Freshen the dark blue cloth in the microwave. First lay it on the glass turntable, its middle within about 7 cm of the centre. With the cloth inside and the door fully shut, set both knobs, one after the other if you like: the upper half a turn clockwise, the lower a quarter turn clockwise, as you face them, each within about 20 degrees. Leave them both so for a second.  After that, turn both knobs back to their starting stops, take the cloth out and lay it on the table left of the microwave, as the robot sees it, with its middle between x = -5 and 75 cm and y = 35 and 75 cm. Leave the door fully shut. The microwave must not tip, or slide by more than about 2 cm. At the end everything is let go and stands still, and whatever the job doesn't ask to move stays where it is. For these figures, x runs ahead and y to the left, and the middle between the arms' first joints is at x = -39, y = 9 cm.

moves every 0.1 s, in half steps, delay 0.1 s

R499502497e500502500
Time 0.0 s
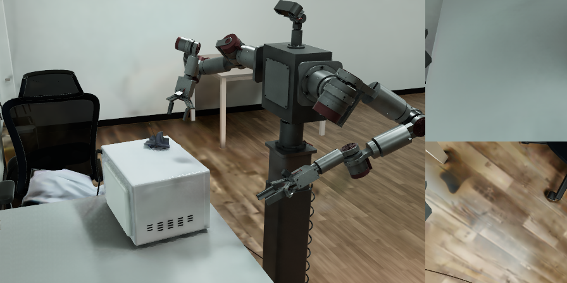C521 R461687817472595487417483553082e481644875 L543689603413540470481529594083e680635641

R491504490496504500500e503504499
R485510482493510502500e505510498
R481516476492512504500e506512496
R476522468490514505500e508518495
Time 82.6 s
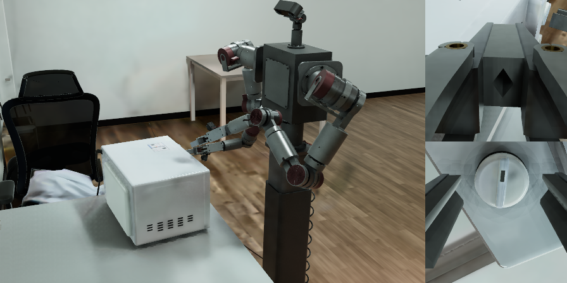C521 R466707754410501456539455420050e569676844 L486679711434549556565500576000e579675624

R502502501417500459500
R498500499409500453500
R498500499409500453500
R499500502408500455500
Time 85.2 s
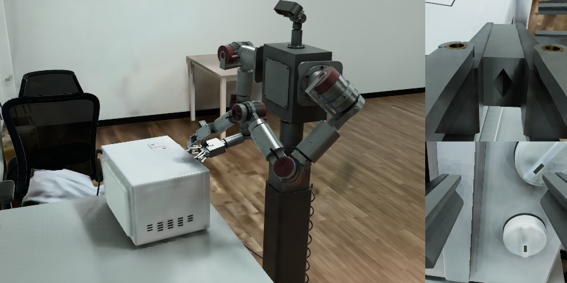C521 R470713748414519453450489586050e555681852 L483678709451557566581501559000e565664614

R512512485497498486500 L492496497499506497500
R506512485498500489500 L496496499
R501514479499498485500
R501514475498498482500
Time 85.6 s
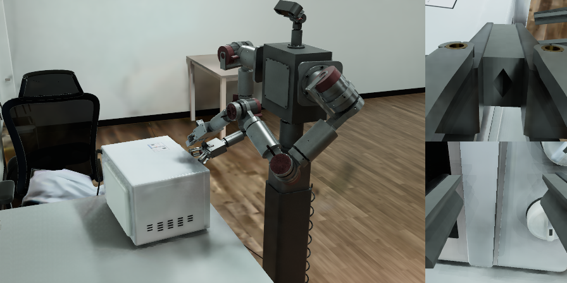C521 R472716744417528451448495585050e558680850 L482678709453557567582500557000e563662613

R501508485497500490500
R492506488
R482510485499500497500
R482508485
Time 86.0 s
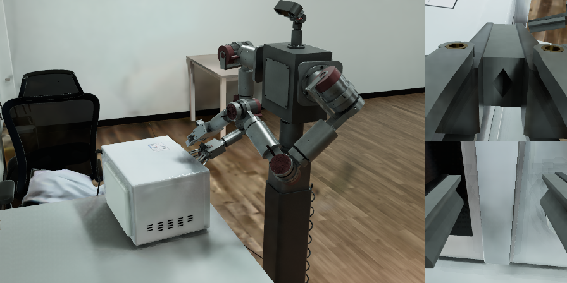C521 R470717741419531451448499585050e557681847 L482678709453557567582500557000e563662613

R490502492498500499460
R497500497500500500460
R501500498500500500462
R500500500500500500474
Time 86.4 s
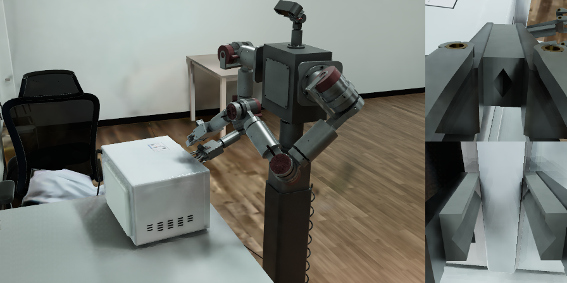C521 R469718740419531450448500585028e556681846 L482678709453557567582500557000e563662613

R500500500500500500474
R500500500500500500474
R504500501
R509500503
R517500506
R524502509500502500490
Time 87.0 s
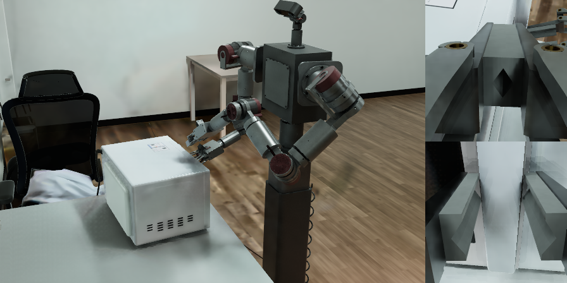C521 R471718740419531450448500585028e557681846 L482678709453557567582500557000e563662613

R527502508501504498490
R527502508
R528502506502502501490
R530502507502504501490
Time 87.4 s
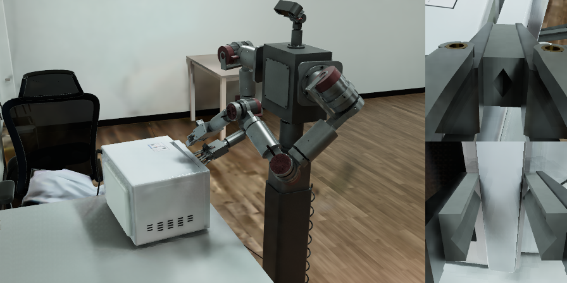C521 R476718742418532452450501587028e561680846 L482678709453557567582500557000e563662613

R530500507
R530500507e508498503
R519500505500502500490
R519500505
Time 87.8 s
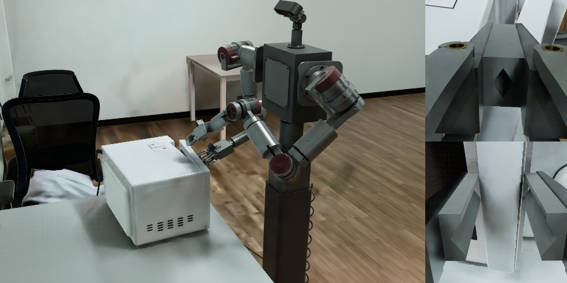C521 R481718743417532454452500588028e564679846 L482678709453557567582500557000e563662613

R527500502500502500490
R531500503
R529500502502502501490
R528500504502504501490
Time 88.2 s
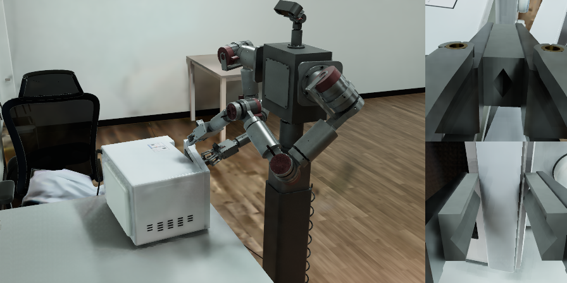C521 R487718744416532456454501589028e567678846 L482678709453557567582500557000e563662613

R525500503
R525500501e496502499
R527500502500502500490e495504496
R523498500
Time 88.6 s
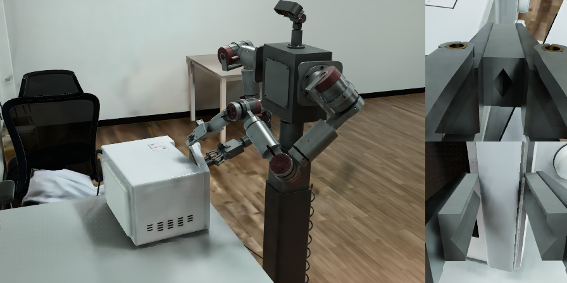C521 R492718745415532457455500589028e568677846 L482678709453557567582500557000e563662613

R513500500502500501525 L499512502
R502500501502500501525 L499524504
R500500500500500500522 L500518504
R508498503500500500506 L500520504
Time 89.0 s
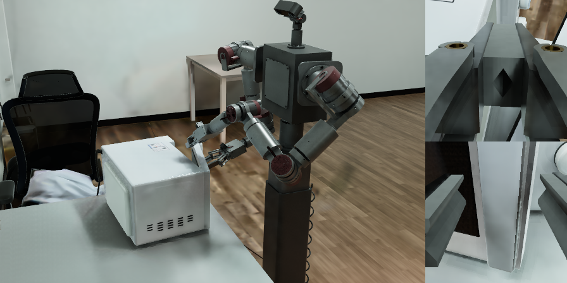C521 R494718745415532458456500590051e568677845 L482680709453558567582500557000e564663613

R514494507 L499524504
R515494510e493502514 L500530504
R515494510500498500500e489504517 L500530506
R512492509 L500528506
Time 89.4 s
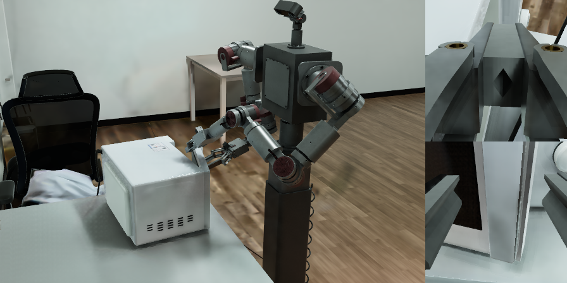C521 R497716746415532458455500589052e568677848 L481686709453558567582501557000e566664613

R503490514499492502531 L502520505
R497488520497488501531 L501514503
R493488525499486502521 L501514503
R492488527501486503505 L501514503
